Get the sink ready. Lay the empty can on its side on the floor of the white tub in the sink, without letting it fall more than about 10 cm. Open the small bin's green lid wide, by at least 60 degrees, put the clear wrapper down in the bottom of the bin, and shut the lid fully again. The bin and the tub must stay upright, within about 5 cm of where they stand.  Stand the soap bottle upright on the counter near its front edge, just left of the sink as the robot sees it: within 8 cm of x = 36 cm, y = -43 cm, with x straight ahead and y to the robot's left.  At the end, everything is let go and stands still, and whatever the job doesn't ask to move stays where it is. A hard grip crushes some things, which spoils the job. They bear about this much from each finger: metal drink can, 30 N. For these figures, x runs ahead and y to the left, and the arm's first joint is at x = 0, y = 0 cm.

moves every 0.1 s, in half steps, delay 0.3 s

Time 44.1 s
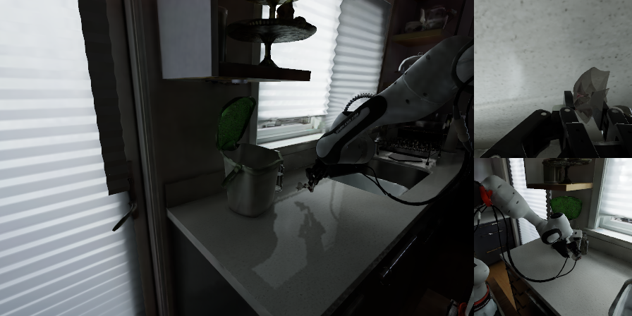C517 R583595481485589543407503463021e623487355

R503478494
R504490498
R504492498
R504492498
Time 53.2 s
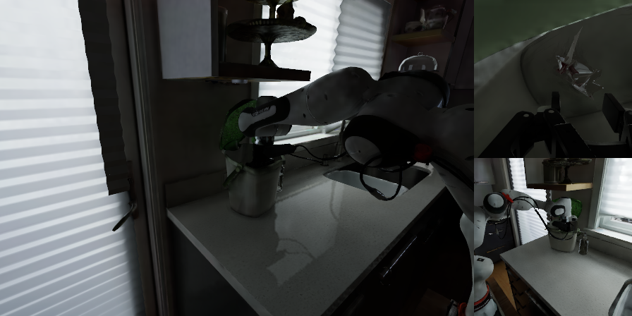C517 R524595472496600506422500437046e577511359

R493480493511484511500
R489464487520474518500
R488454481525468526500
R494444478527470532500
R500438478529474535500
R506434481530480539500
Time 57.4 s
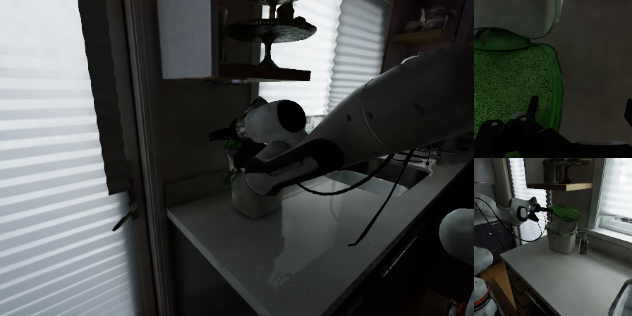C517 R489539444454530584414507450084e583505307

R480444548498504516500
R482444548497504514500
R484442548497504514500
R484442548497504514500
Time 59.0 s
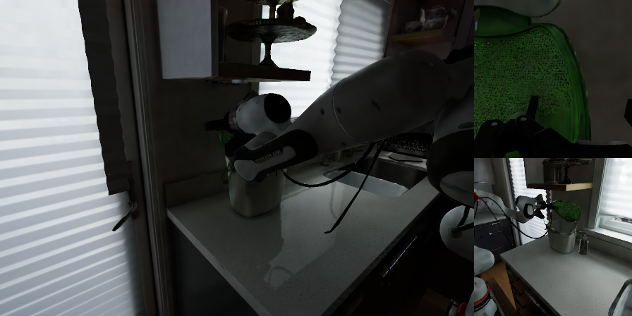C517 R484533456455527585412502452084e578506316

R501508494
R501508494
R501508494
R502506496
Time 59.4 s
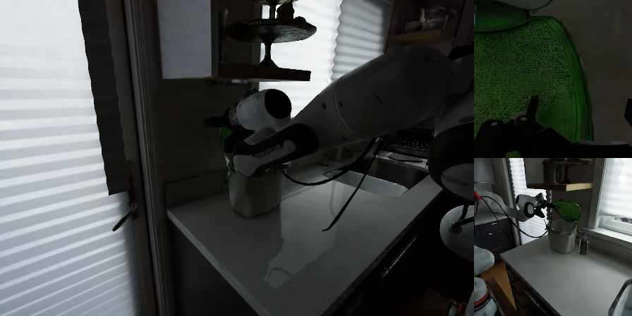C517 R484531456454527585412499452084e579505317

R504506496
R504506498
R504504500
R504502500
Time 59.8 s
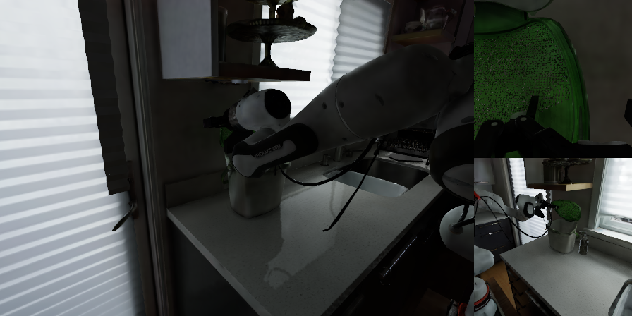C517 R483532456454528584412500452084e579505317

hold
hold
hold
R502496500
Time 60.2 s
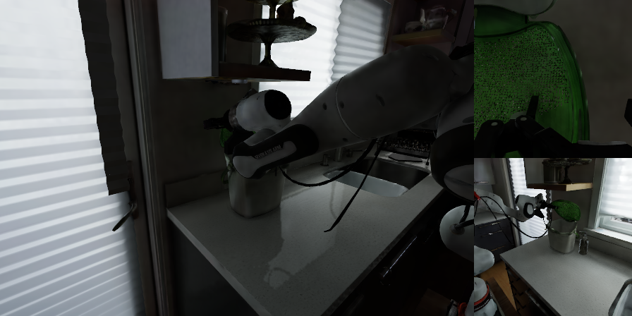C517 R484533455454528584412500452084e579505316

R502496500
R500496500
R500496500
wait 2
R517498492500506500500
R537500482498514498500
R555508471494520497500
R567516462493526495500
R572526455491528493500
R578532450491530493500
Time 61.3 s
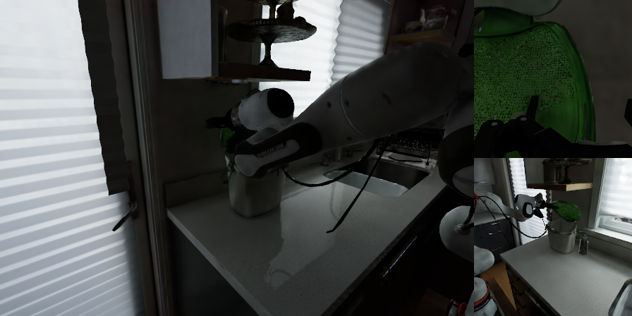C517 R487532454456530585411499454084e580505314

R565526464495524494500
R561534464493518495500
R559548464489514495500
R553548469489510495500
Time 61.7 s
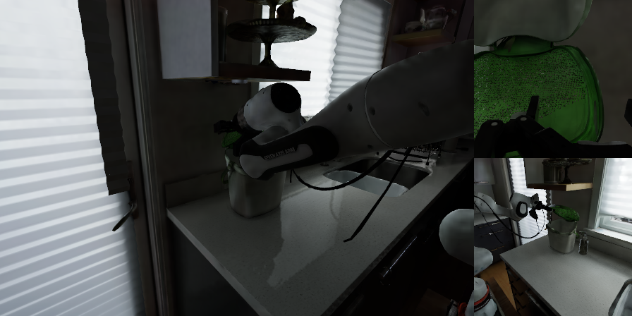C517 R496537447465538586407499462084e584507303

R549556467487506495500
R545566464484502496500
R537560468484502496500
R530566473482500496500
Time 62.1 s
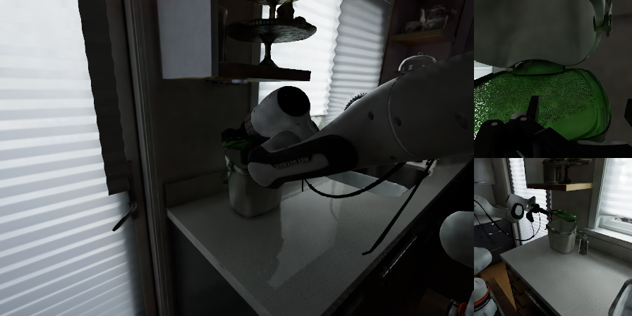C517 R503543442469543585406501466084e587507296

R524570478481500494500
R522562476483500494500
R521552470485500495500
R520532462490500497500
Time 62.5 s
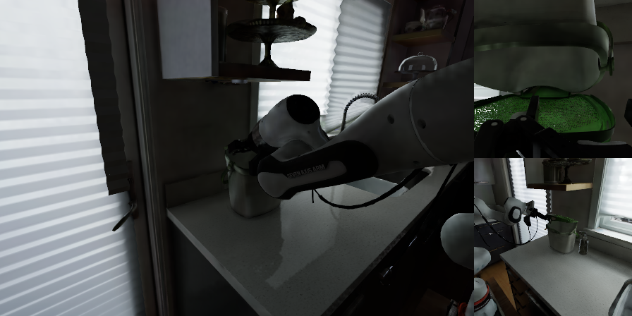C517 R509553437471550582406500466084e592506294

R524518458492502499500
R535502442490502497500
R546492431485502493500
R544484436487502493500
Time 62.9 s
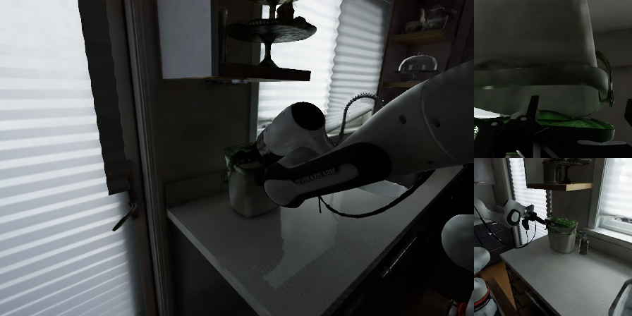C517 R512561432471556578406500465084e596503294

R552446437481504490500
R560412438473504487500
R556392451473504487500
R543384462475504488500
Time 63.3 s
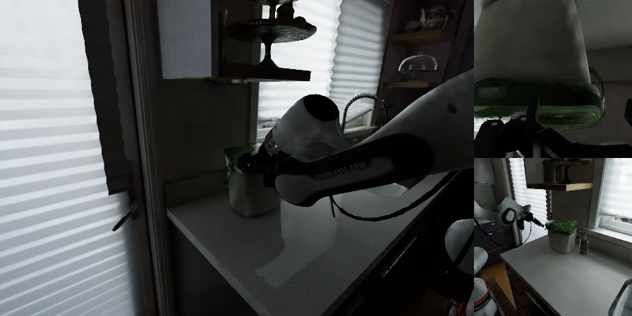C517 R517562423472564572407499464084e605502289

R524416480485504491500
R515448493495504494500
R510472499501506494500
R508482499504506496500
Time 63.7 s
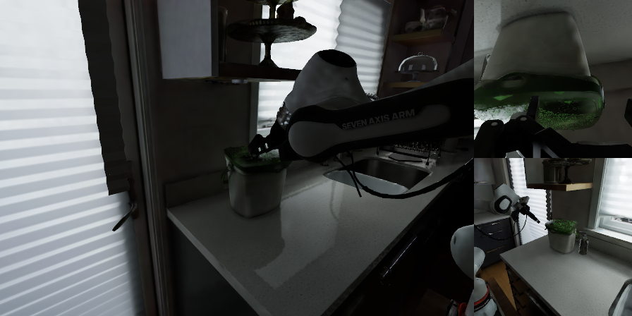C517 R524550415475576561407498464084e616501285

R506482499504506496500
R506480499504506496500
R506480501504506496500
R506484503504506498500
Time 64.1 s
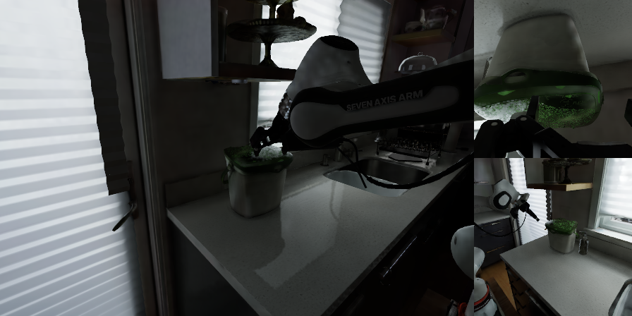C517 R525547415476577559407498464084e617500285

R507488505504506500500
R505494506
R503500506
R500502502
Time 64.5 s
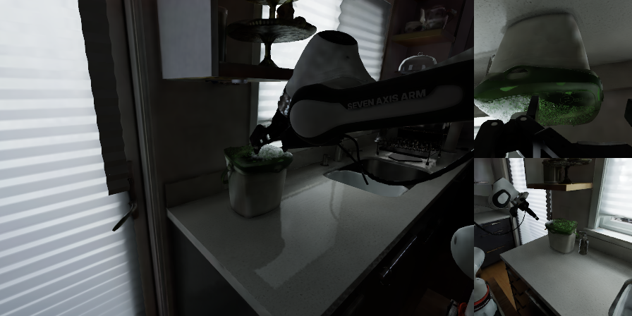C517 R525545414478577560406500465084e617501285

R496504500
R496504500
R496504498
hold
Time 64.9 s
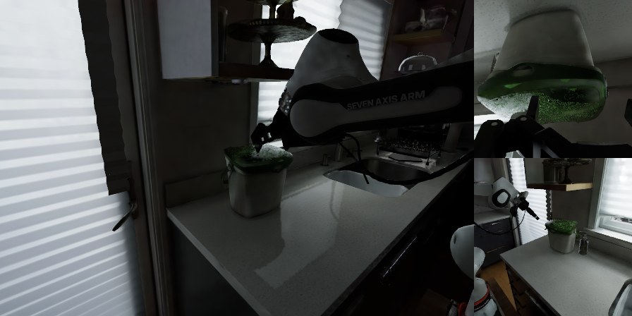C517 R526544415479576561406500467084e616502284

hold
hold
hold
R515498527500492502500
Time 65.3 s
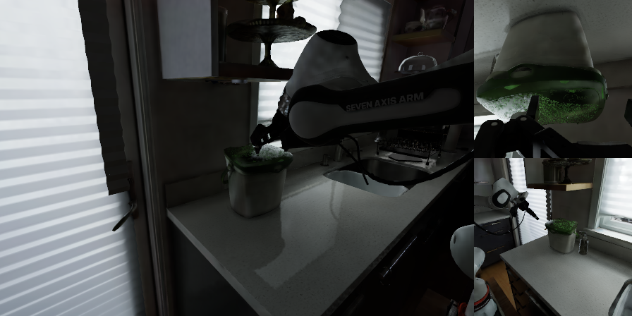C517 R526545415479577561406500467084e616502284

R531496551500486502500
R540496566500482504500
R548502578498478504500
R546508580496476504500
R544512578497472506500
R527516556495476507500
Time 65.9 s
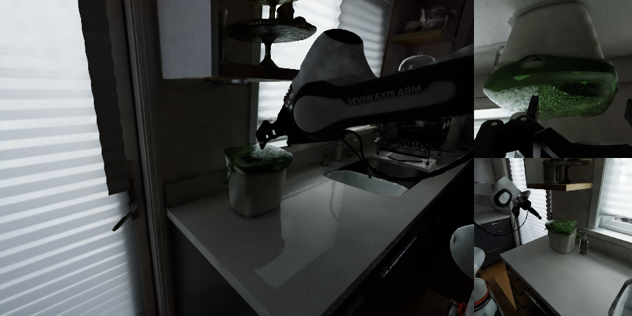C517 R531542421477575562407501464084e616500286

R525518554495474507500
R527518556497474506500
R532514565497472506500
R525516554497476506500
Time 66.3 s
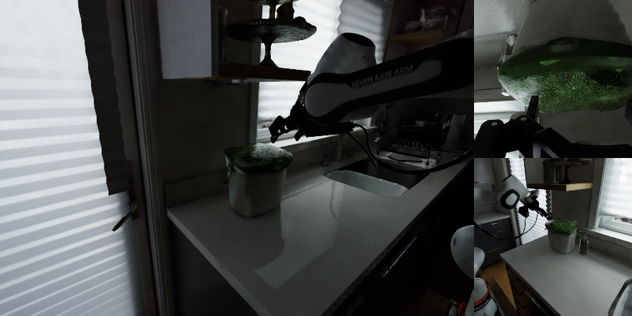C517 R539541434472575560410501457084e619494295

R526516558497476506500
R522514562499476506500
R527510572499474508500
R518510563499478506500
